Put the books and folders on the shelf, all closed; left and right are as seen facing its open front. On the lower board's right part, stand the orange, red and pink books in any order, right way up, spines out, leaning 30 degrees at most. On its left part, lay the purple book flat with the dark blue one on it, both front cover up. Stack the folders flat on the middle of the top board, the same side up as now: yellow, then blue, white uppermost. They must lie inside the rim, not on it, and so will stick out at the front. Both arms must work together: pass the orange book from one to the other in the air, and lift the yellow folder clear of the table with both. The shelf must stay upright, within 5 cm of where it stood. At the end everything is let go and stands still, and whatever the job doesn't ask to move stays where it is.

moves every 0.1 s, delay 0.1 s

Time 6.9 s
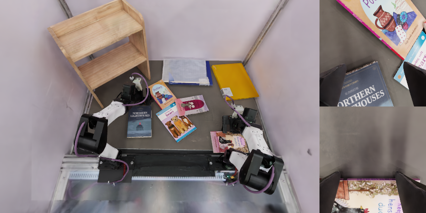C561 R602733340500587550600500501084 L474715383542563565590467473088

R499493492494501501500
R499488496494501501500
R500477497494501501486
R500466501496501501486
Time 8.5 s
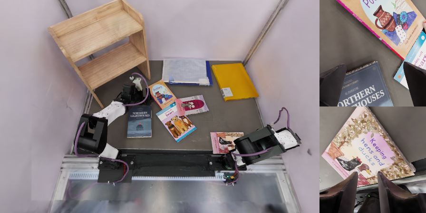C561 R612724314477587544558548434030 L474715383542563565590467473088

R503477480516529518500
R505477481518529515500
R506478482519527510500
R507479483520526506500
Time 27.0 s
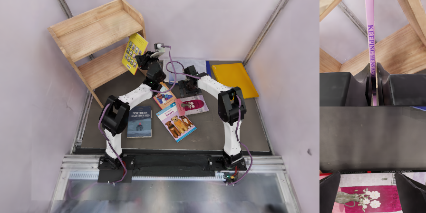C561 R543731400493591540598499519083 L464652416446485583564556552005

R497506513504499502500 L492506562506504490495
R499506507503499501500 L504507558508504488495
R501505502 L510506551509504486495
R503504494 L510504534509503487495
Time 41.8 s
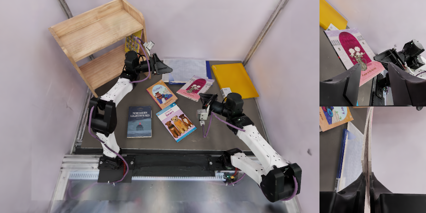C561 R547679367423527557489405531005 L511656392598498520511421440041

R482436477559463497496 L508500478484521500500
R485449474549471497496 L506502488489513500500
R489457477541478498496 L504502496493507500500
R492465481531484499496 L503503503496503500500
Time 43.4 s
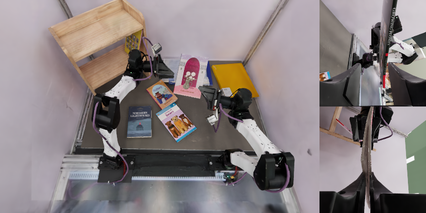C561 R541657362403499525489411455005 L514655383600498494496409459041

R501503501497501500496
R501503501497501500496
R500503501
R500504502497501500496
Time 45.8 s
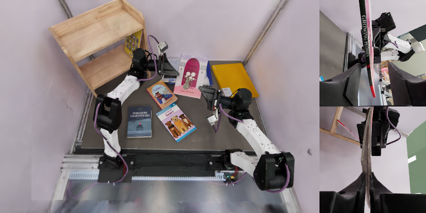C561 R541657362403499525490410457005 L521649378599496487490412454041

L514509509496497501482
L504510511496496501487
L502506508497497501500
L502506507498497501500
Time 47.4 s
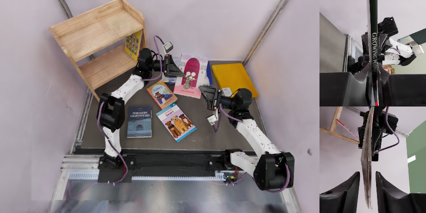C561 R542657362403499525490411456024 L526651379599496489491410457005

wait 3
R507500498500500500507
R513500496500500500507
R524500493500500500505
R529498487
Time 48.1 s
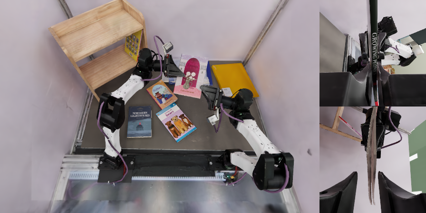C561 R545658363404499528488410458031 L526651379599496489491410457005

R520496486501496500500 L498499503505497499495
R508495486501495500500 L496499506509493498495
R498496489500494500500 L491500515520484497495
R496497491500495500500 L487501521529477496495
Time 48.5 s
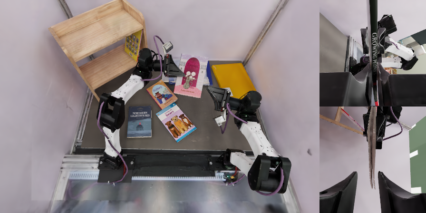C561 R552658362405499530487411457031 L526651379599496490492411455005

R497497493500496500500 L481499528539467497495
R497497494500497500500 L478493533546460498495
R498497495 L477488536550454501495
R498497497 L476486538551451504495
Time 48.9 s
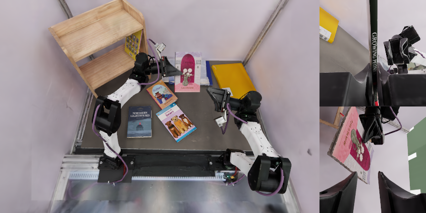C561 R552658360404499527489411456031 L523655387598495517508428431005

R499499499 L474487540548448508495
L473488538545446511495
L469488533540444514495
L462487530537441517495
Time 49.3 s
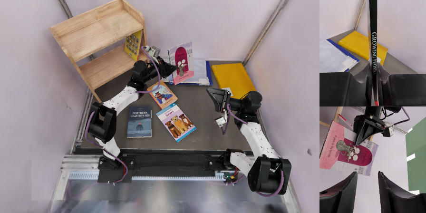C561 R551657360404499526489411456031 L518656398582488556548462421005

L453483526533439519495
L446481522530438521495
L439481514524437523495
L435483507519436524495
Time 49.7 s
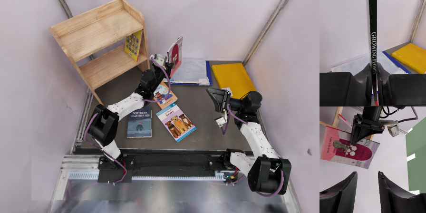C561 R551657360404499526489411456031 L511656405548482586587497451005

L433491500510436526495
L433498496503436527495
L436500492496439527495
L438495486492443525495
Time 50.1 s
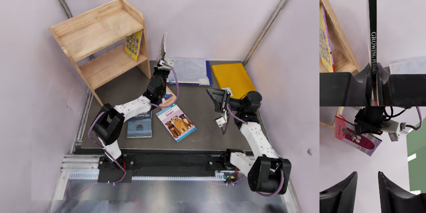C561 R551658360403499526489410457031 L496655407499479598596526507005

R500498500 L446492482490452520495
R500498500 L455494479488459516495
R500498500 L468496482489471511495
R500498500 L479499485490479508495
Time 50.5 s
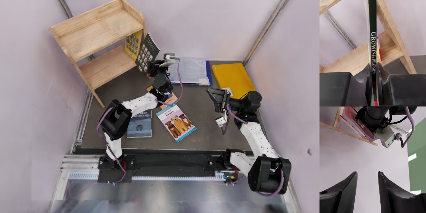C561 R551658360403499526489410457031 L482654405461481590578546543005

R500498500 L489500490493488505495
R500498500 L496499494497494503495
L500500497
R500498500 L503500499
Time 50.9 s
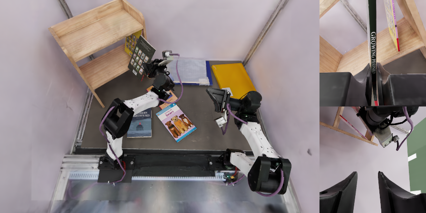C561 R551658360403499526489410457031 L476654401445486582565554553005

L505499501
L506500502500503502495
L506500502500503502495
L505499502501503501495
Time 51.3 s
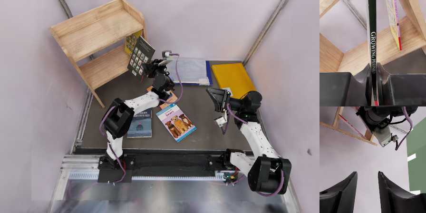C561 R551657360403499526489411457031 L476654401444486582565555553005

L504499502500503501495
L503499502
L503499502
L502499501
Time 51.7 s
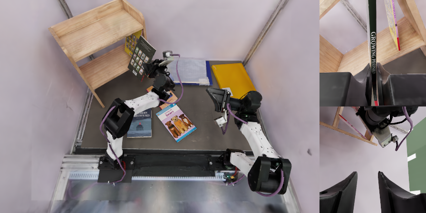C561 R551657360403499526489411457031 L477654401445486583565555552005

hold
hold
hold
L498499499
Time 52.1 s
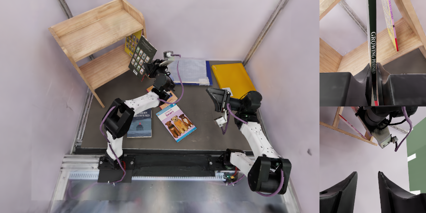C561 R551657360403499526489411457031 L477654402447486583565556551005

L498498499
L498498498
L498498498
L489497508
L480497517501499500495
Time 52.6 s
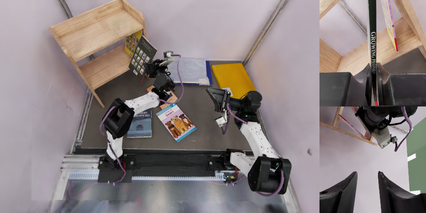C561 R551657360403499526489411457031 L478654402447486584565556551005

L468496533
L457495545
L454493553503499497495
L458493556504501496495
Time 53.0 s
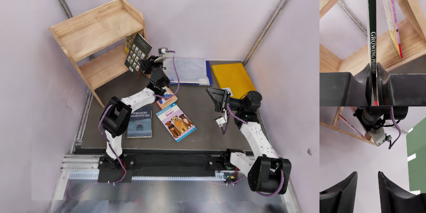C561 R551657360403499526489411457031 L469654410446486583564556552005

L473499560505502494495
L485504566506503492495
L497505564507503490495
L503504558508503490495
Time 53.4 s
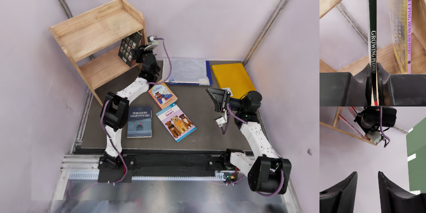C561 R551657360403499526489411457031 L459652427444485582567550555005

L504505541508502490495
L502505528508501490495
L498506515507500492495
L498507512505500494495
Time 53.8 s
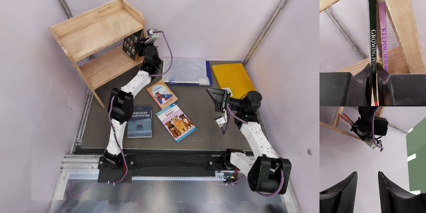C561 R551657360403499526489411457031 L461653439444485582572541556005

L498510510505500495495
L497513510504500496495
L496513509504500497514
L495512508504500497511
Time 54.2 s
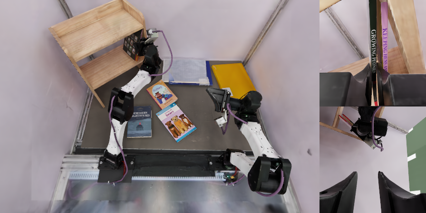C561 R551657360403499526489411457031 L461653439444485582573539557005

L494511507504500497522
L495514506501500499513
L498514502500500499509
L502516498
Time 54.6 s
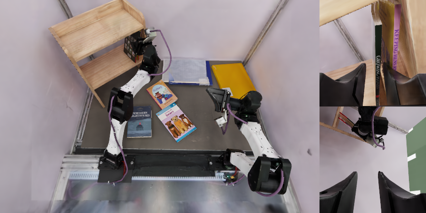C561 R551657360403499526489411457031 L460651439443483580574533559026

L507516492
L511515486497500501500
L520510475
L528506466
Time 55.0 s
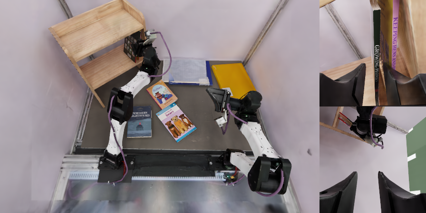C561 R551657360403499526489411457031 L460654438444483581574534558026

L533513466491501504500
L533521470485502507500
L535538470474506513500
L536553468465509518500
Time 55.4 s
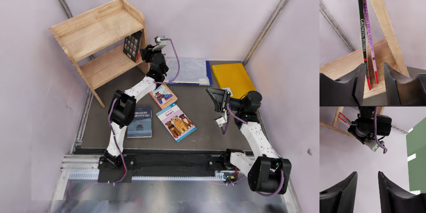C561 R551657360403499526489411457031 L474657429451487586577540550026

L542565462459515520540
L549570458457521520540
L550576454456527516540
L547579451455529512519
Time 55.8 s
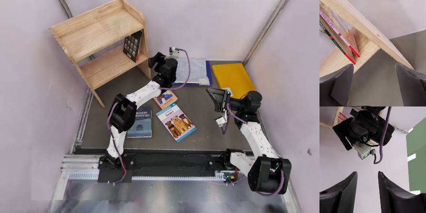C561 R551657360403499526489411457031 L491671420469512594574565516067

L544579447454530505514
L543577443454529500505
L544571440453527493500
L547563439454524488500
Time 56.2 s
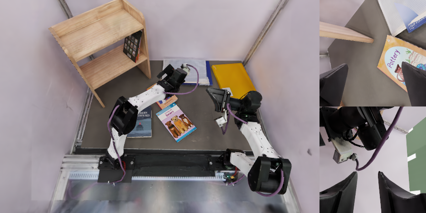C561 R551657360403499526489411457031 L506694405498552585566564462083

L547557441456520485500
L546561442456517485500
L538562446459513489500
L532556452463510491500
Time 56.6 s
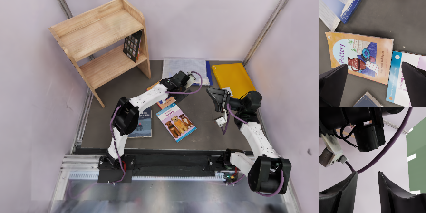C561 R551657360403499526489411457031 L519704390523577560563535430083

L523540464473506493500
L518526475481504494500
L511516487489502497500
L507511495494500499500
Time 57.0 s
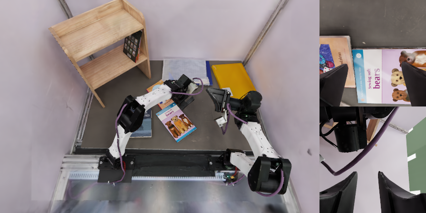C561 R551657360403499526489411457031 L527717377535589529558504418083

L503510500
L500511502
L500511503500499503500
L499511504501499503500
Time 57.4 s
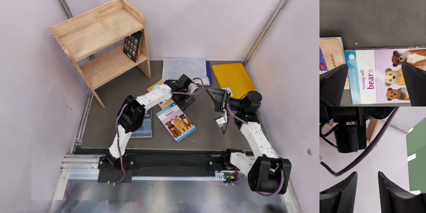C561 R551657360403499526489411457031 L528717376538589525557499418083

L499510504501499503500
L498506504
L498502504
L499499504
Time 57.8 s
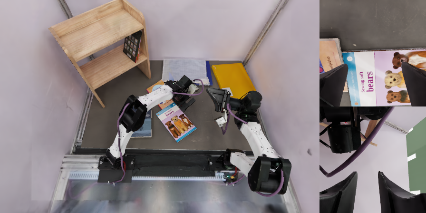C561 R551657360403499526489411457031 L528721375536590524557499418083

L500497503
L501497502
L501497502
L501498501
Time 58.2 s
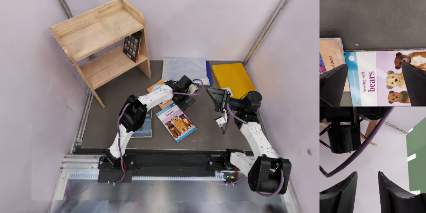C561 R551657360403499526489411457031 L528720376535590525558500418083

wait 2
L504504504500502499500
L508509507500503499500
L512517509500503499500
L513525510
L510528508
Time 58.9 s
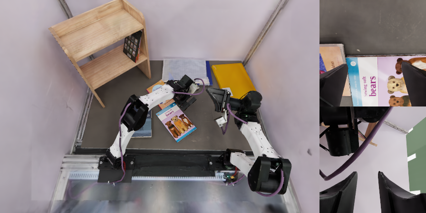C561 R551657360403499526489411457031 L530722378536590526558501418083

L509525506
L507519504
L505514503
L503513501
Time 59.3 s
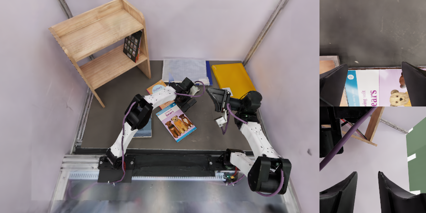C561 R551657360403499526489411457031 L532729380535590525558501418083

L501515499
L497519496498503501500
L495521494497503502500
L494522493497502503500
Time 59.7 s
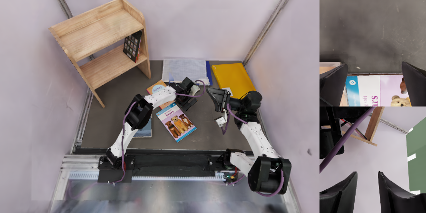C561 R551657360403499526489411457031 L534729381538588528557501418083

L494522492497502503500
L494520492497502502500
L494518493497502502500
L494517493497502502500
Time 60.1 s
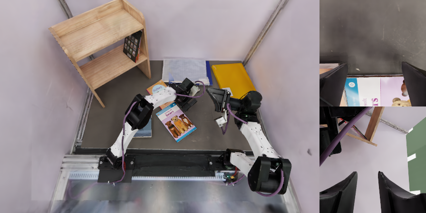C561 R551657360403499526489411457031 L534731381537589528557501418083

L495515493497502502500
L495515493497502502500
L495514493497502502500
L496510495498502502500
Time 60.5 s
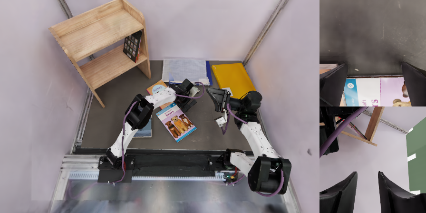C561 R551657360403499526489411457031 L533732381537589527557501418083

L496510495497501502500
L495510495497500502500
L495510495497500502500
L495510495497500502500
